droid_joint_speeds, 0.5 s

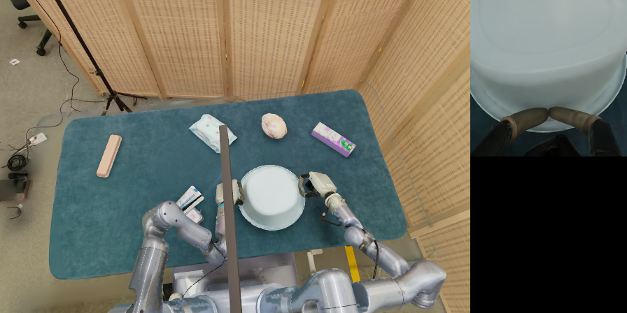R joints 2 -81 47 -94 -69 16 -11, 385 -273 90, 1 63 -77, 100 0 1, 0, tips 7 103 104, -4 109 139, -13 81 90, -30 76 87, -48 78 84. L joints -91 -108 -16 -94 -12 86 23, 384 -57 91, 4 -64 -77, 100 5 1, 0, tips 2 98 106, 22 107 135, 29 76 97, 41 77 77, 57 76 69. Camera 19 -9 1231, 42 -3 -91, -9 -100 -1

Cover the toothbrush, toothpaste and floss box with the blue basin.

[0.02, 0.01, -0.01, 0.00, 0.04, 0.00, -0.02, 1.00, 0.000, 0.000, 0.000, 0.000, 0.000, 0.000, 0.000, 0.000, 0.000, 0.000, 0.000, 0.000, 0.000, 0.000, 0.000, -0.01, 0.00, -0.01, 0.01, -0.01, 0.00, 0.01, 1.00, 0.000, 0.000, 0.000, 0.000, 0.000, 0.000, 0.000, 0.000, 0.000, 0.000, 0.000, 0.000, 0.000, 0.000, 0.000]
